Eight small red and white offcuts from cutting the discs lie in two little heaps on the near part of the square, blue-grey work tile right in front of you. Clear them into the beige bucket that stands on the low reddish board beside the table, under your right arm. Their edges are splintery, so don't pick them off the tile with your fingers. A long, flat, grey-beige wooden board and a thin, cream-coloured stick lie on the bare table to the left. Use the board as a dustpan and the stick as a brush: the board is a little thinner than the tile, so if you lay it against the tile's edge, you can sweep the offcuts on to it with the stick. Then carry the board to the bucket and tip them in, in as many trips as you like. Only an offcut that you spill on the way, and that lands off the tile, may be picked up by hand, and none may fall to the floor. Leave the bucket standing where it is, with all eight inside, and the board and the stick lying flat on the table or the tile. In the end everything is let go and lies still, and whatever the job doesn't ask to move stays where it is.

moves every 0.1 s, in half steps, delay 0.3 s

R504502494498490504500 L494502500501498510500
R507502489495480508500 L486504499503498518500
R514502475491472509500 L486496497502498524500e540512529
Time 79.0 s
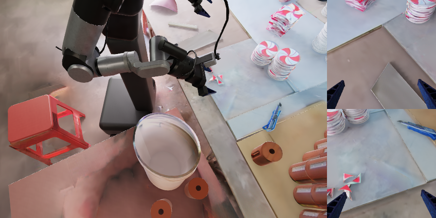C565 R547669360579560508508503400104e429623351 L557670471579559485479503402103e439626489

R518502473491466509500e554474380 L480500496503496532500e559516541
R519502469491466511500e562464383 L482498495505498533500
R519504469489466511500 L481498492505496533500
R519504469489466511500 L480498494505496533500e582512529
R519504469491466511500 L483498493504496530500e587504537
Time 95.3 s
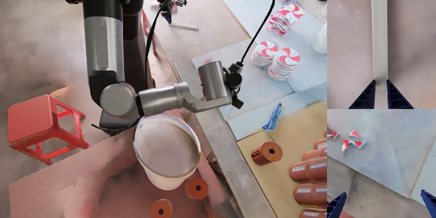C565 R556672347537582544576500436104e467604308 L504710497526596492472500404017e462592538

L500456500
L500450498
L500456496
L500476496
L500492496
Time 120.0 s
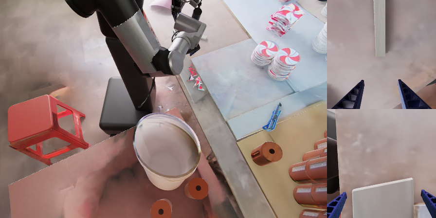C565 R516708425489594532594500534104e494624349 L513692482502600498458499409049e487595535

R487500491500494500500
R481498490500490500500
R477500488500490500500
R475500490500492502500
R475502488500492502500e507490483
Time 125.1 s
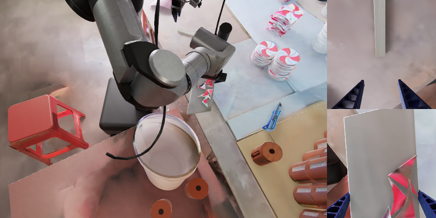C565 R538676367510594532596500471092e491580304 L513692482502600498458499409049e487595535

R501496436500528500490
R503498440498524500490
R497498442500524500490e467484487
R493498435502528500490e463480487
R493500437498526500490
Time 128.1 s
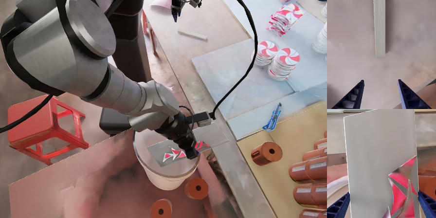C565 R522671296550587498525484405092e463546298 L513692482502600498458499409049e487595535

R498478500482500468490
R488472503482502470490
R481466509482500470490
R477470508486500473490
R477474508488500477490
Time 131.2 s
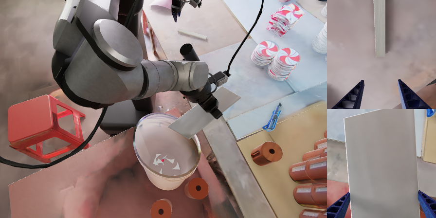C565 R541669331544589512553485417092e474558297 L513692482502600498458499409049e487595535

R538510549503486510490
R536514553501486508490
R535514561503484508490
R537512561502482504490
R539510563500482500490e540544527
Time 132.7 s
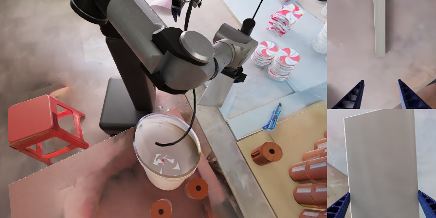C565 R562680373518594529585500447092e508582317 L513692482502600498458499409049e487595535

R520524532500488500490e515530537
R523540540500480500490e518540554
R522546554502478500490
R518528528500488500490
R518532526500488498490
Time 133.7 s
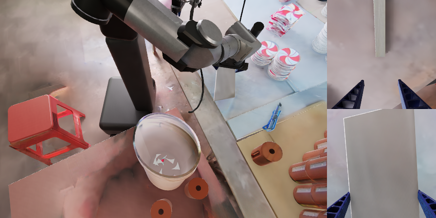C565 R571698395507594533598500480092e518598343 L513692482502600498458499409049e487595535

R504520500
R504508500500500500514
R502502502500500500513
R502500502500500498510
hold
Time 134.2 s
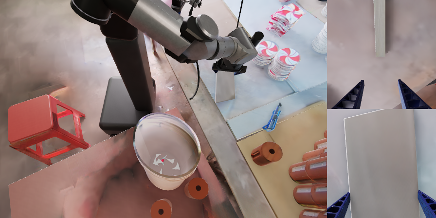C565 R573707397505594533598500483092e518603354 L513692482502600498458499409049e487595535

hold
hold
hold
R502478500
R500454500
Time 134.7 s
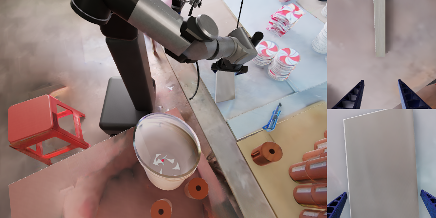C565 R573707397506594533598500482102e518602353 L513692482502600498458499409049e487595535

R503432484
R500422472
R503426462
R503432466
R502452478
R503468488e493494481
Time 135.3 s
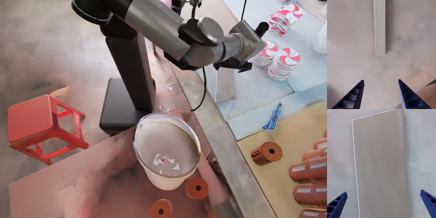C565 R573694392506594533598500482102e519596342 L513692482502600498458499409049e487595535

R500484498e495502494
R500494498
R500498500
hold
hold
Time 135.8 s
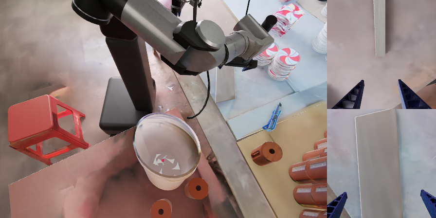C565 R573685387506594533599500483102e518591335 L513692482502600498458499409049e487595535

hold
hold
hold
hold
hold
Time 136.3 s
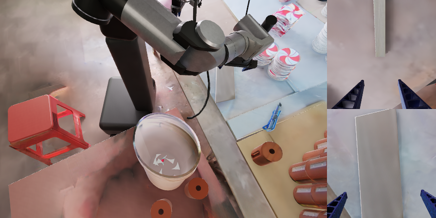C565 R573685387506594533598500483102e518591334 L513692482502600498458499409049e487595535

hold
hold
hold
hold
hold
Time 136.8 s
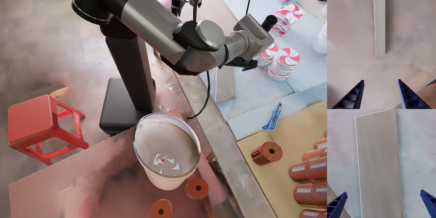C565 R573685387506594533598500483102e518591334 L513692482502600498458499409049e487595535

done
